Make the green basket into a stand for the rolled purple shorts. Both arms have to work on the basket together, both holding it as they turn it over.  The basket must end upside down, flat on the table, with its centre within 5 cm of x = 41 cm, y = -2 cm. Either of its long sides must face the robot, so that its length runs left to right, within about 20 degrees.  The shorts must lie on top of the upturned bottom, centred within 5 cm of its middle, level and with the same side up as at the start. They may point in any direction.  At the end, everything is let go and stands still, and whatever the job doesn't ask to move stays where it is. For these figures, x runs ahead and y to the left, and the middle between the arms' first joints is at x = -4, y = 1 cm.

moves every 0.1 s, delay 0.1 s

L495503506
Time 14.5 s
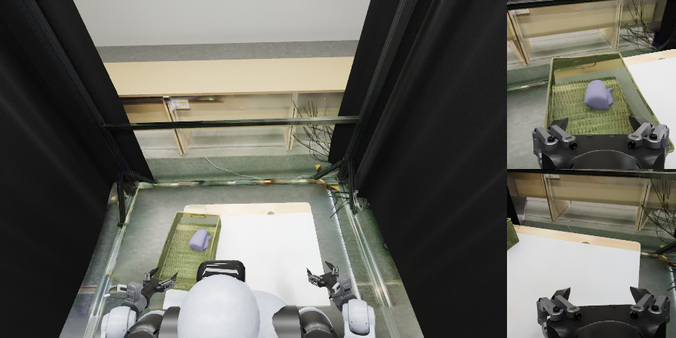C548 R567774357477557579596501528090e565732210 L405774355522558578596498474090e404727207

L490506511499498500500
L479513523498496501490
L472517532497495501490e463515531
L466522540497495501483e455515540
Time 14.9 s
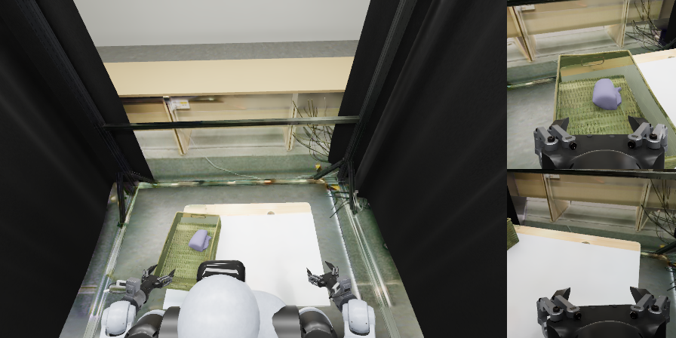C548 R567774357477557579596501528090e565732210 L399778361519560578597499477085e399732213

L465527542496495502489
L469527541496494502484
L474525540497494501489e471513543
L484520530498496500492e472501532
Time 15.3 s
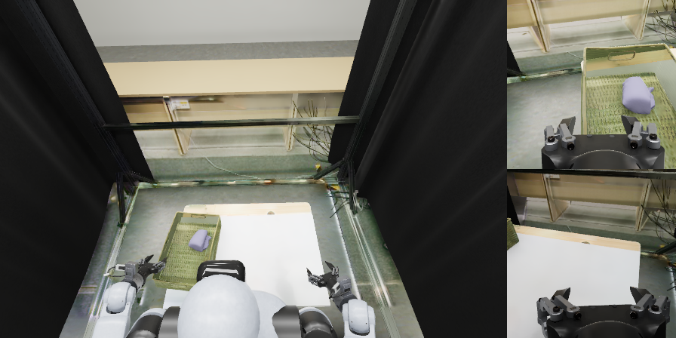C548 R567774357477557579596501528090e565732210 L385787377511564576599500485067e385739228

L490516520
L497508509
L498502504
hold
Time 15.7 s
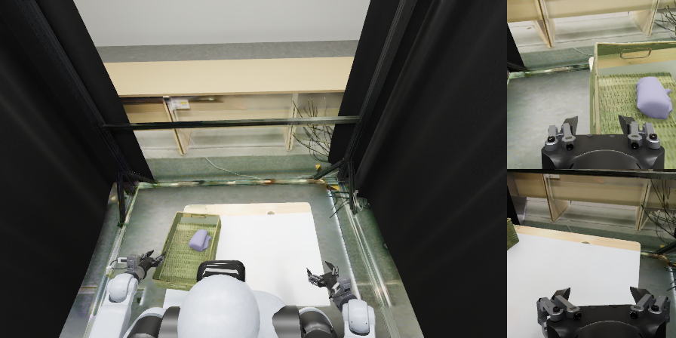C548 R567774357477557579596501528090e565732210 L382793384510565575599500487062e378740237

hold
L501504507500499501494
L502508513500500501494
L505516521500501500486e483498523
Re513488497 L503521526500500500489e479497529
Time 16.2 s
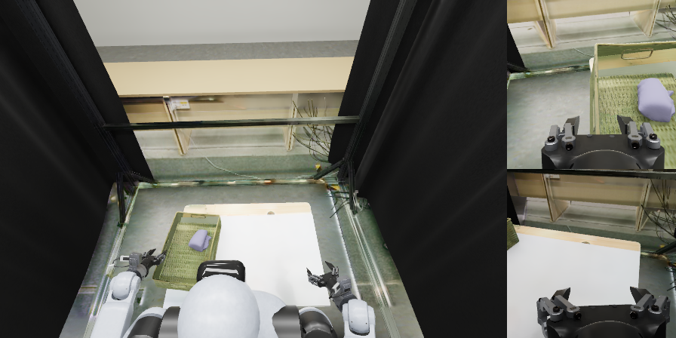C548 R567774357477557579596501528090e566731210 L383795389509565575599500488054e377741241

Re515485497 L503518520499500500492
R499502498 L504518519
L503519523e490501526
L502515517e486495521
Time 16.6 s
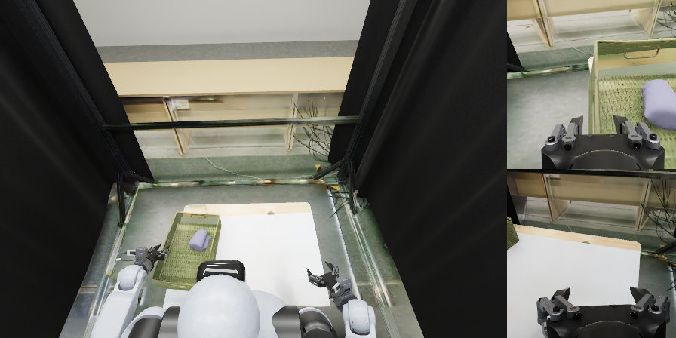C548 R567774357477558579596501528090e569728210 L384802397509565575599500488046e372741249

Re514486499 L500509509
Re514486499 L501504503500500500460
R499502499 L500501502500500500460
L500500501500500500466e497496501
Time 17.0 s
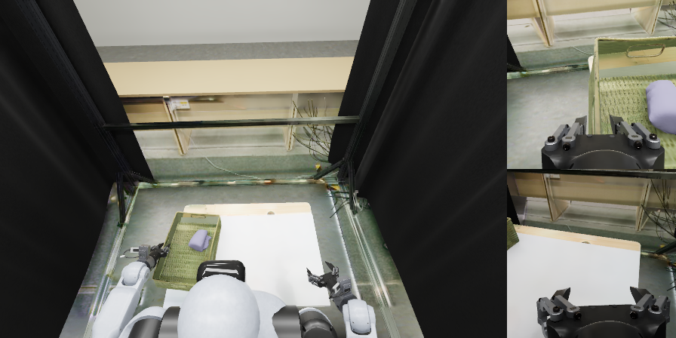C548 R567774357477557579596501528090e571726209 L384805400509566575599500488025e369740254

L500500500500500500486
L501500500500500500494
L501499500501500500494
L500499500501500500494
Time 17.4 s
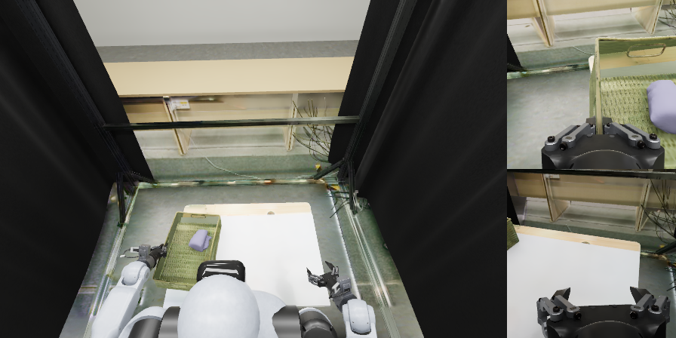C548 R567774357477557579596501528090e572726209 L384805400509566575599500488008e368740255

R498501502500498500500 L504499501500502500494
R496501504500496500500 L508498502500504500494
R491502508500493500500 L517497505500508500494
R487503512500491500500e534495517 L523496508500510500494e481482518
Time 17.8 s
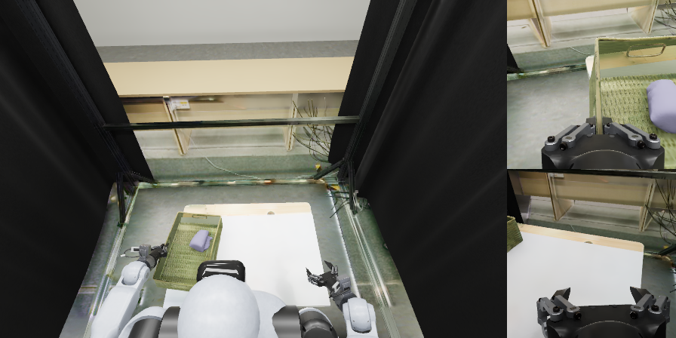C548 R565775358474558578595501531090e575725211 L386805400512566574599501484008e367738256

R483505516500487500500e544494525 L530495511500513500494e478479524
R482507517499485500500 L534494512501516500493
R488505513500490500500 L525495509501511500493
R488504514500490500500 L524496509501510500493
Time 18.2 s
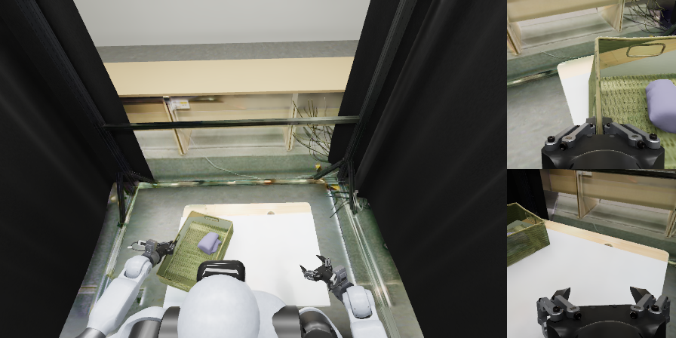C548 R558776364461558572588501547090e590724221 L398805403525566571594500467008e361733264

R483505515499486500500e536494534 L530495512501514500493e492493525
R486503516500488499500e534492534 L529495510501513500493e492492524
R487506514500488499500 L528495510501512500493
R483506516500487500500 L533496511501514500493
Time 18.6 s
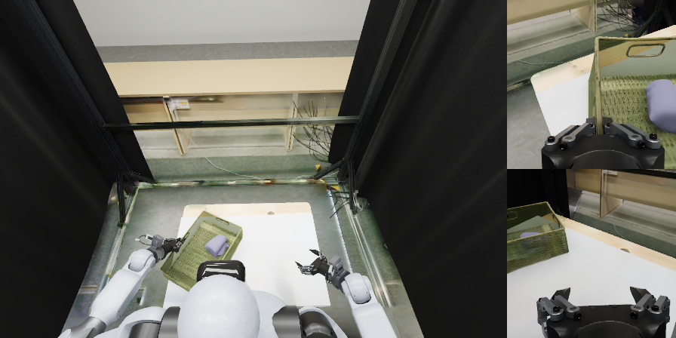C548 R552778370450558564579500562090e602723234 L408804406536566565587500451008e359732272

R486505516500488500500 L532496510501513499493
R486505515500488500500 L531496510501512499493
R485505516499487500500 L535496509501513500493
R486504516499488500500 L535495509502512500493
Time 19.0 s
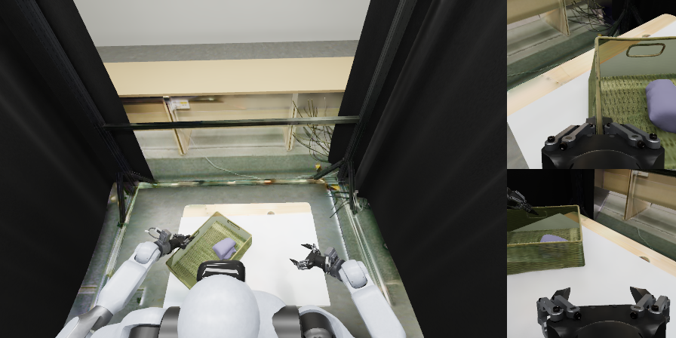C548 R544780376437558552564501577090e611721251 L423805409549567556575500434008e360734282

R486505516500488499500 L534496508501512499493
R485506515500488499500 L536496507501513499493
R486505514500488499500 L536496507501513499493
R487505511499489497500 L536495507501513499493
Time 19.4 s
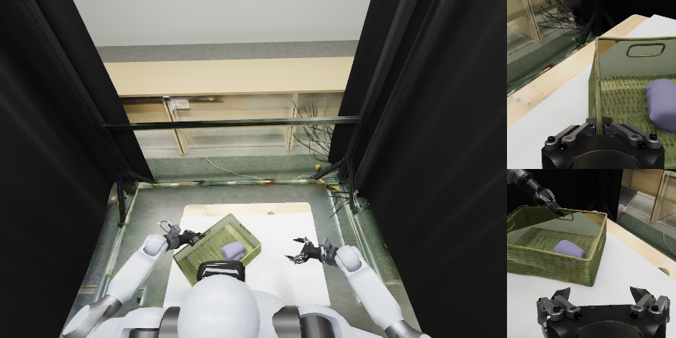C548 R537782382430559540550501587090e616722266 L437805411559566546562500422008e364737292

R488505509498490496500 L536496506501513499493
R487504507498491496500 L537495506501513499493
R487505503498493494500 L537496505501513499493
R487505499498494492500 L538496504501513500493
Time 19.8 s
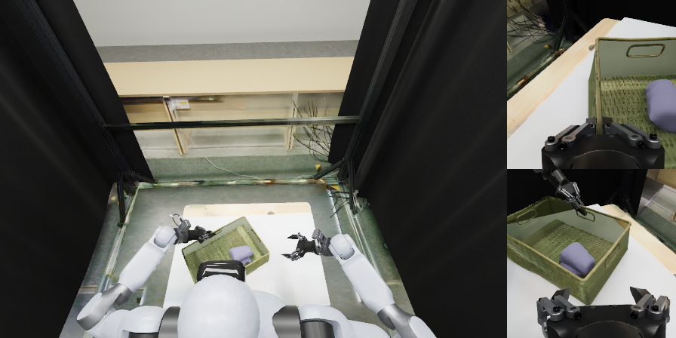C548 R533785384430564530540501592090e615725277 L449805412566566536549500413008e368740301

R486503497498493492500 L538496504501513500493
R486504494497494492500 L539496502501513499493
R487504492497495490500 L538497502500512499493
R487504489497495489500 L538498502500513499493
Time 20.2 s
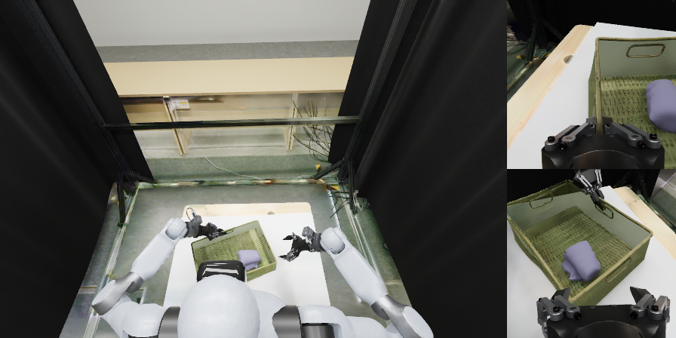C548 R529788381438576521532500595090e614726284 L466805412572566522530499405008e375742313

R490500494498497494500 L523497502501508499493
R490501494498497494500e501496514 L522497502501507500493
R492505492497497492500e500495518 L526498501501509500493
R491503491498496491500 L533497500501511499493
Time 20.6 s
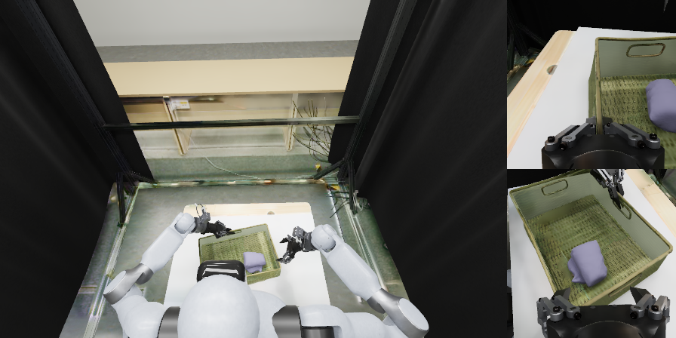C548 R525789378445582516529500596090e614726290 L475805412573566514519500402008e381742320

R493502494499497494500 L521499500500507499493
R492500496499497496500 L515499502500505500493
R495502496498498496500 L514498501500505500493
R498501497499499495500e513452527 L515498499501505499493
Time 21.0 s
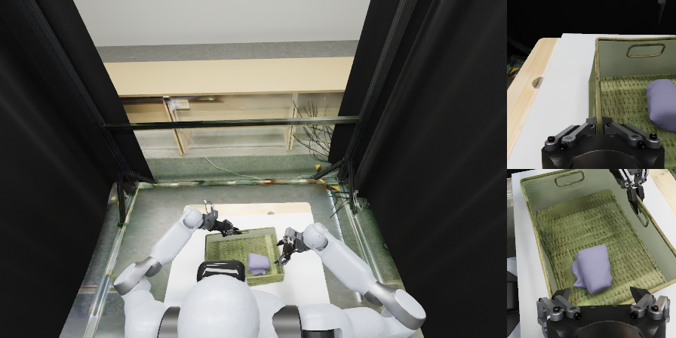C548 R522791376451586512525501597090e615722296 L484805412575566506509500400008e387742326

R500502497499499495500 L512499499501504499493e510503505
R500502496499498496500 L509499501
R500501498500498497500 L508498501500502500493
R499500499 L506499500
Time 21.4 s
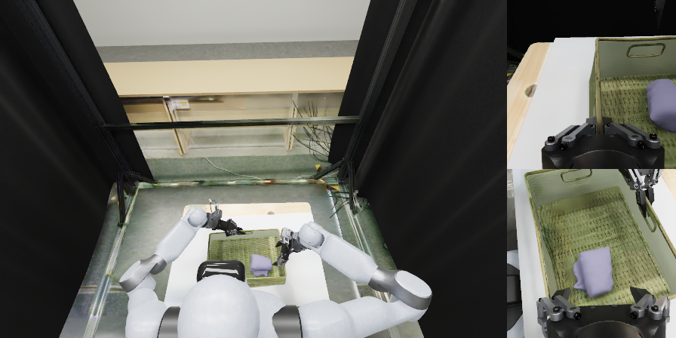C548 R522791374456589510523501597090e618707305 L488805412575566503504500400008e391743329

R499500499499500498500 L506499500500502500493
R499501498e500481513 L507499499500503499493
R500500500500499497500 L507499500500503499493
L505499500
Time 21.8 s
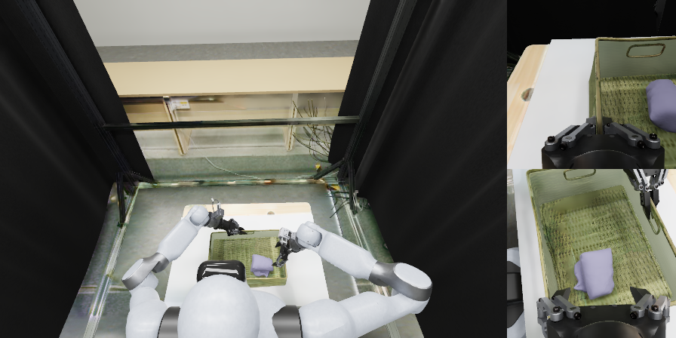C548 R521792374458590509523501597090e618703308 L490805411575566501501500400008e392743330

L503499500
hold
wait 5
R497508500
R494515501
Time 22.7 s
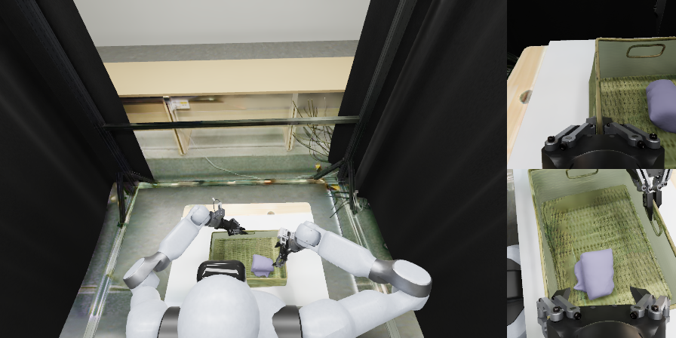C548 R521792374459591509522500597090e617701311 L491805411576565500500500400008e393743331

R488531501
R484543502
R481551501
R482552502
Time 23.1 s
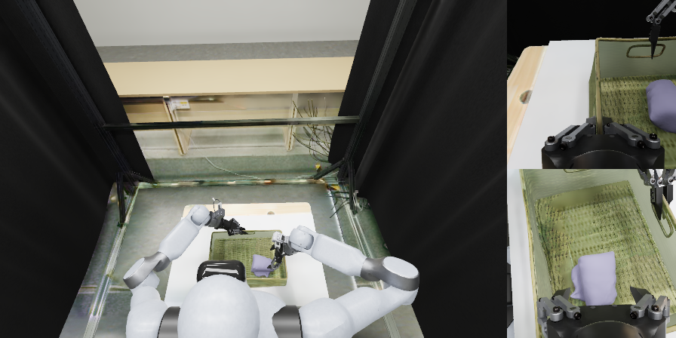C548 R513807375458590509522500598090e612708317 L491805411576565500500500400008e393743331

R485544502e484518520
R488536502e486513517
R494522502
R497512501
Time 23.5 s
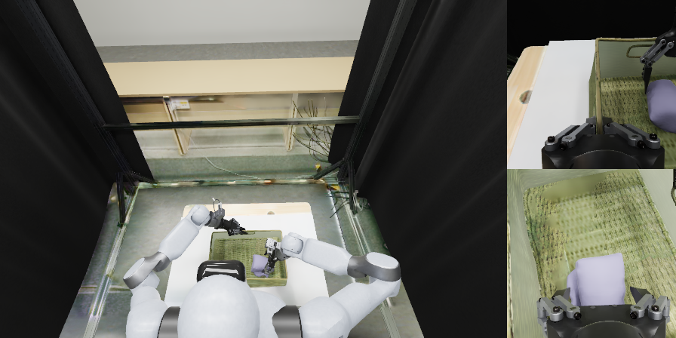C548 R508820376459591509522500598090e607715323 L491805411576565500500500400008e393743331

R501506500500500500460
R500503500500500500460
R501502500500500500460
R501502499499500500460
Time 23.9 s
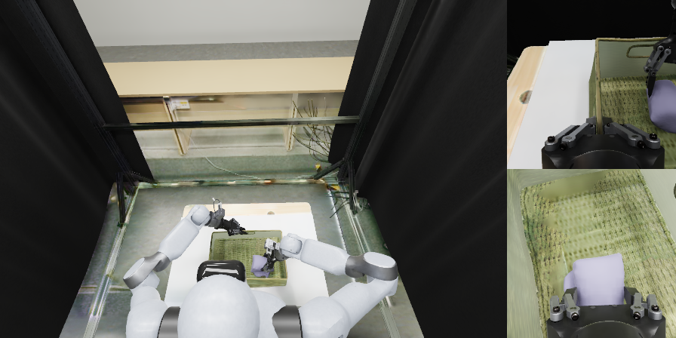C548 R507821376458590509522500598065e606716324 L491805411576565500500500400008e393743331

R502502499499500500460
R502502499500500500460
R501502499500500499460
R502497499e501493503
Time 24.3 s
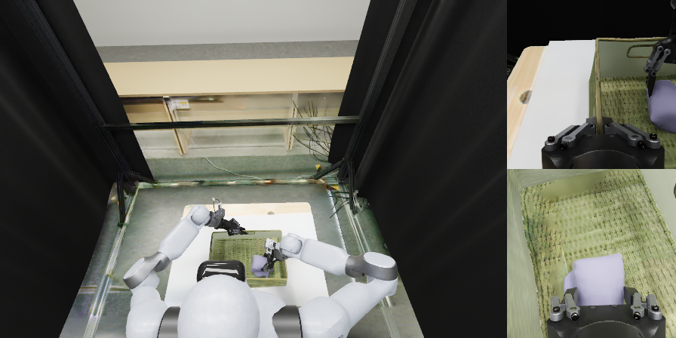C548 R507822376458590509522501598065e606716324 L491805411576565500500500400008e393743331

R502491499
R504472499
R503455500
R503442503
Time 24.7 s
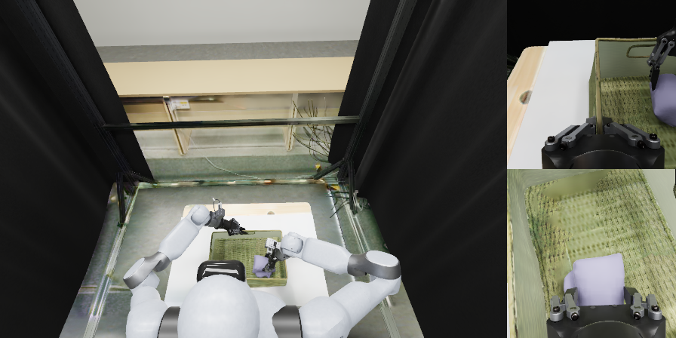C548 R510816375460591508522502597065e608711323 L491805411576565500500500400008e393743331

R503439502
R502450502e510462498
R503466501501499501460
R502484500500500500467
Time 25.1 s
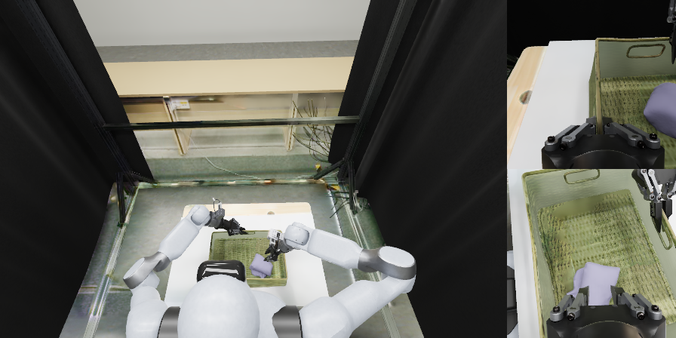C548 R511796375459591508522501598028e612700321 L491805411576565500500500400008e393743331

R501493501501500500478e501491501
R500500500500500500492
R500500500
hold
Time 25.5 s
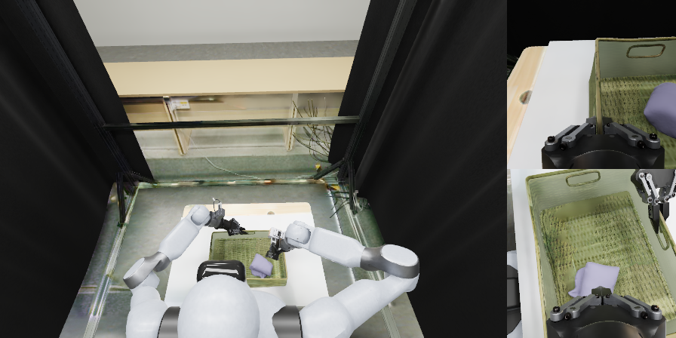C548 R512794375459591508522501597000e613696321 L491805411576565500500500400008e393743331

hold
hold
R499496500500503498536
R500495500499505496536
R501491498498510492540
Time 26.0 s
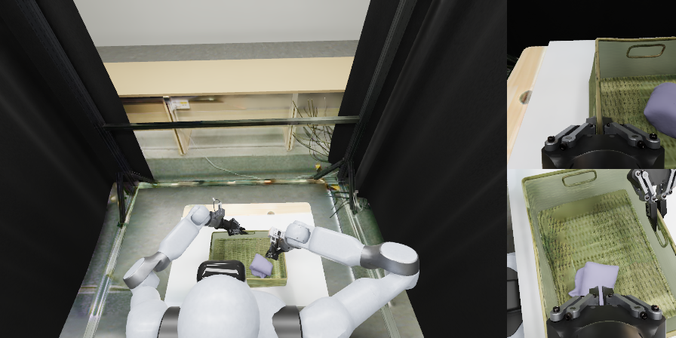C548 R512794375460591509526502596016e611691324 L491805411576565500500500400008e393743331

R502490496496515489540e466426541
R503492493496516486540e459434540
R505497493496516486540
R502501492497511490524
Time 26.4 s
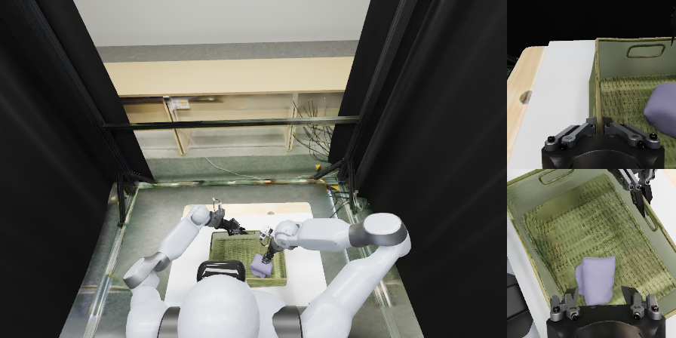C548 R512791372479597510551502586078e598668339 L491805411576565500500500400008e393743331

R500502496498507494511e475480517
R500501498499503497500e483484510
R502499502
R502500502
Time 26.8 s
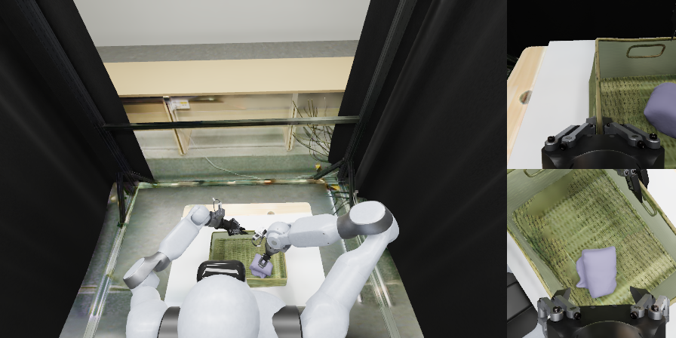C548 R512792371485598509556501583089e591662344 L491805411576565500500500400008e393743331

hold
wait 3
R499507502
R497514502
R496531502e479507519
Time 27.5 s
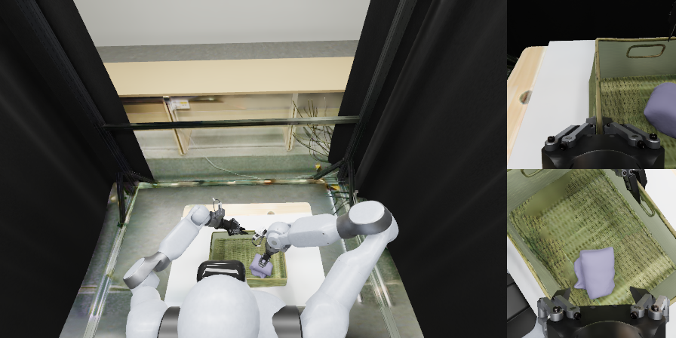C548 R512794372485598510556500583089e588664346 L491805411576565500500500400008e393743331

R494543503e472513525
R496551503499499499500
R495553503
R495545503
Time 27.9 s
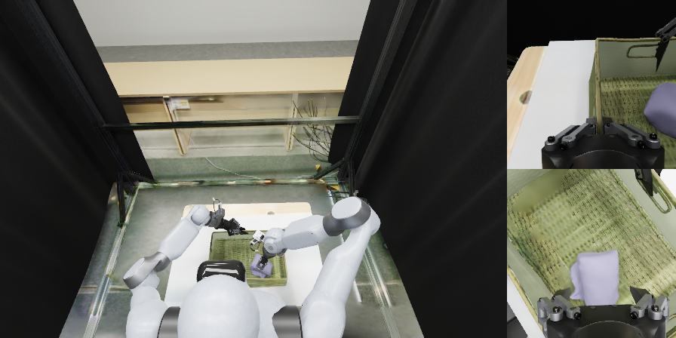C548 R509809374485598510555500583089e581669353 L491805411576565500500500400008e393743331

R496536502e477519515
R497522502e480506511
R500513499
R501505499500500500460
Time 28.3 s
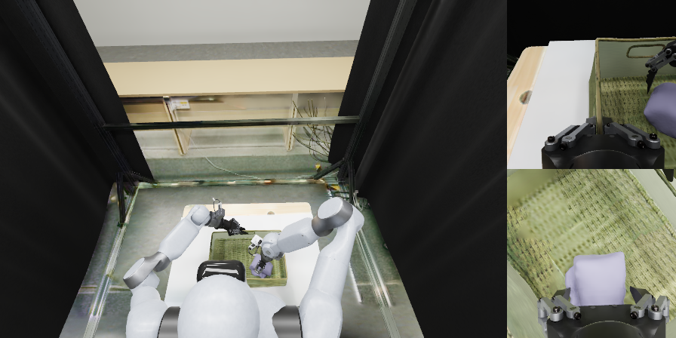C548 R507821375485598510555500584089e573677358 L491805411576565500500500400008e393743331

R500503498500500500460
R500501499500500500460
R500501498499500500460
R500501498499500500460
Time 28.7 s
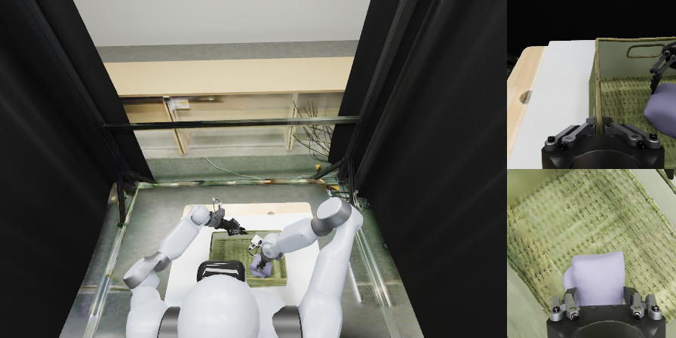C548 R508822375485598510555500583064e573677358 L491805411576565500500500400008e393743331

R500501498500500500460
R500501498500500500460
R500501498
hold
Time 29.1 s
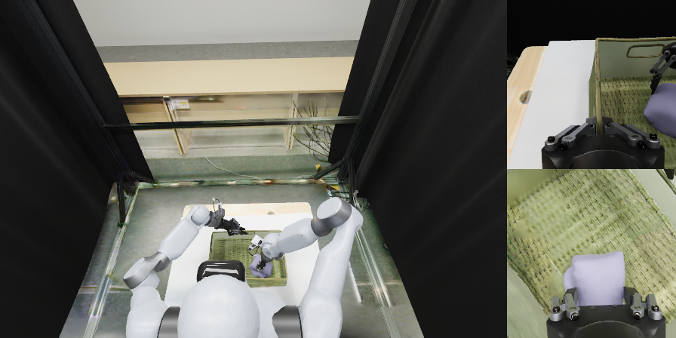C548 R508822375485598510555500583064e573677358 L491805411576565500500500400008e393743331

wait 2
R500498499
R500495499
R500484499
R500473501e499473496
R500461504e501462492
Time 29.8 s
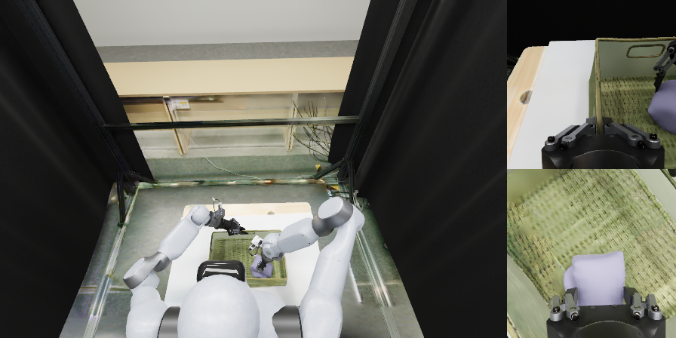C548 R508818374485599509555501583064e574672357 L491805411576565500500500400008e393743331

R501454502
R501452501
R500452502
R498462503e496463487
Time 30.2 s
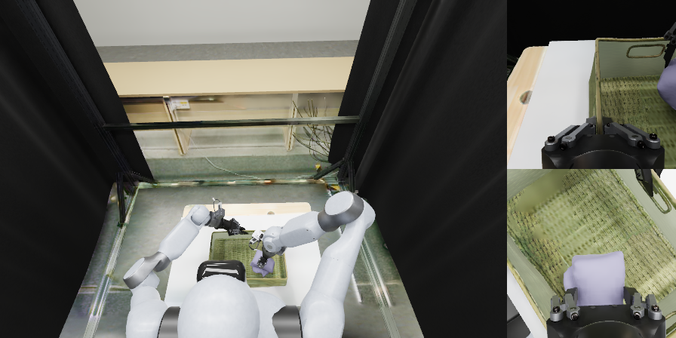C548 R509803373486599509555501583064e576660353 L491805411576565500500500400008e393743331

R498473503e489467491
R501487502
R501494503
R499497502
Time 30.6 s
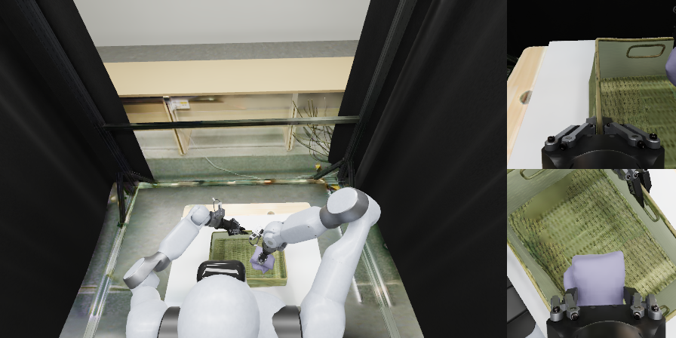C548 R509795373485598509555501583064e574651350 L491805411576565500500500400008e393743331

R499497503
R499497503
R499497503
R499498502
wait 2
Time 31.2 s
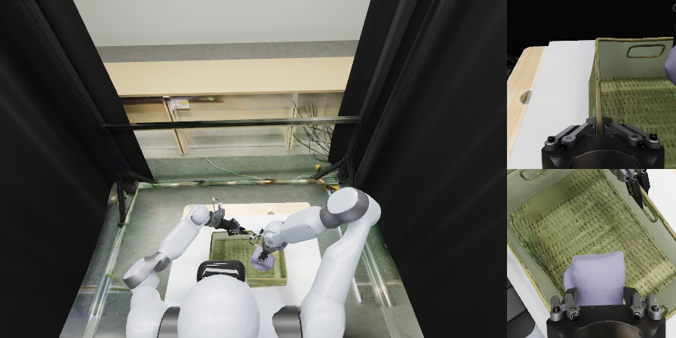C548 R509794374485598510555500583064e575649349 L491805411576565500500500400008e393743331

hold
R503493502 L500501500500500500518
R507486504500502500490 L500501500500500500518
R521476513500508500490e505474482 L499499500500500501540
R533471518500513500490e508469475 L497499499500500501530
R547475528501518499490 L492492500500500501519
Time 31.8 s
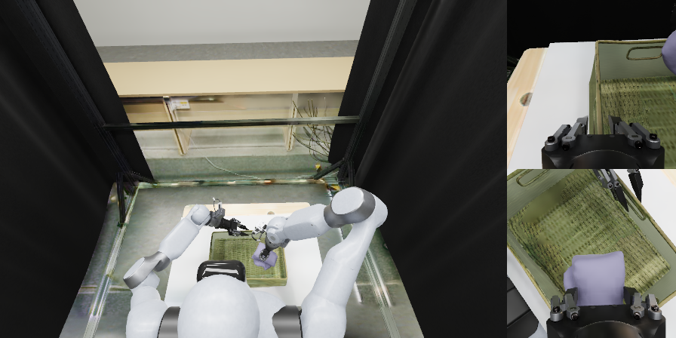C548 R514787376485598510561501579064e577645345 L492804411576565500500500400038e393742331

R554482530500521500490 L487487500500500501505
R558493533500522500490 L483479501499497502500
R558500534501522500490e508496490 L481476500497494503500
R558510532501522499490e502501499 L481480499495489505500
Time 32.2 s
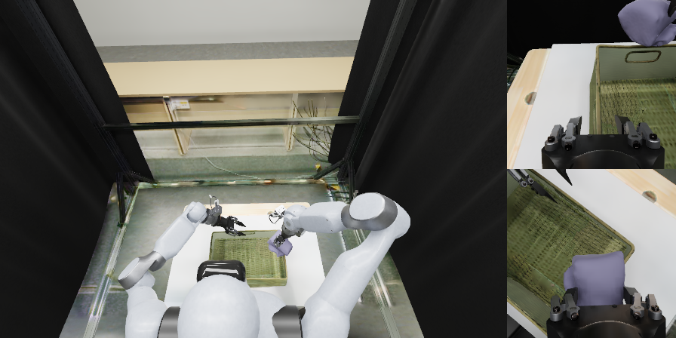C548 R534781388488598513581502559064e585640336 L487797411575566501503499400050e388740330

R558516532501522498490 L482484499494485507500
R554528529500522499490 L482490495493483508500
R551536527500522500490 L481492494492482509500
R544546522500520500490 L480495493491481509500
